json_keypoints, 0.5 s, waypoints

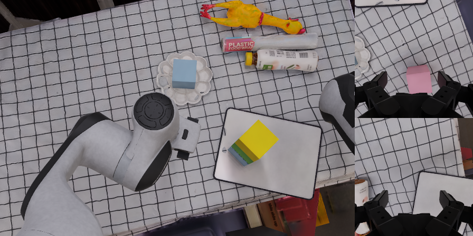R 376 -496 171, 0 0 -100, -97 25 0, 85. L 378 -13 174, 0 0 -100, -90 44 0, 85. Camera 230 -26 1096, 21 -4 -98, -19 -98 0
{"right": {"points": [375.8, -496.1, 291.4, 426.8, -509.1, 171.5, 325.3, -482.9, 171.3]}, "left": {"points": [378.2, -13.6, 294.0, 331.2, 10.1, 174.1, 425.0, -36.2, 173.8]}}

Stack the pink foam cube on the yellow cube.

{"right": {"points": [375.8, -496.1, 291.4, 426.8, -509.1, 171.5, 325.4, -482.9, 171.2]}, "left": {"points": [391.9, 59.5, 232.8, 341.5, 75.1, 113.0, 441.5, 43.2, 112.7]}}
